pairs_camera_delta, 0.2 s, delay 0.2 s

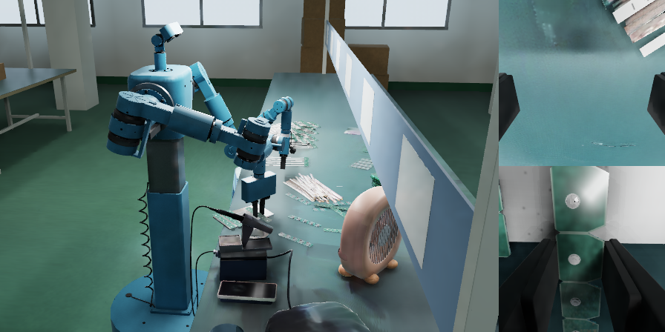R 36 183 1901, -1 92 39, 80 -23 56, 24. L 162 -12 2318, -4 93 35, -11 35 -93, 72. Camera 862, 0 -94 -34

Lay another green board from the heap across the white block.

R: position x=-52 y=-11 z=+34 rotation rx=-3.2 ry=+3.2 rz=+0.8 grip=-6
